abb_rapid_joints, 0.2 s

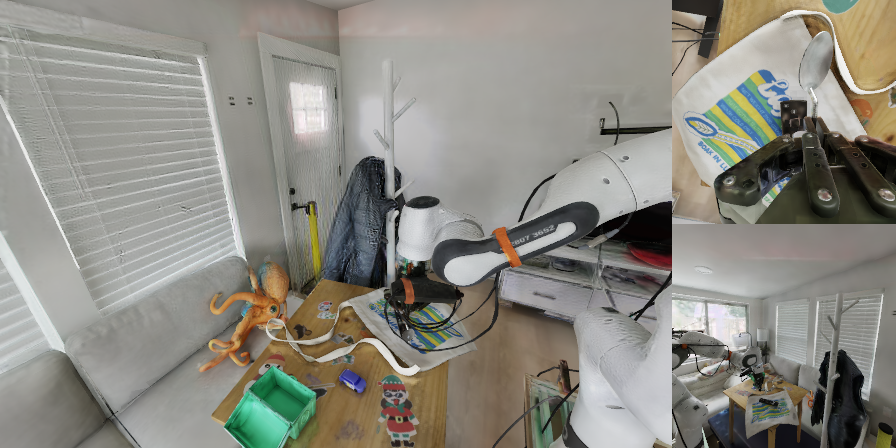R joints 16 -25 -15 -146 -15 126 75, 430 -17 104, 10 -8 -99, 90 44 6, 7. Camera 256 576 618, 50 -78 -36, -85 -52 -6
MoveAbsJ [16.2,-25.3,-15.3,-145.7,-14.9,126.4,74.5], vmax, fine, tool0;
g_MoveTo 6.6;

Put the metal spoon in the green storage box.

MoveAbsJ [18.9,-21.4,-13.6,-143.6,-15.8,130.6,72.2], vmax, fine, tool0;
g_MoveTo 0.0;
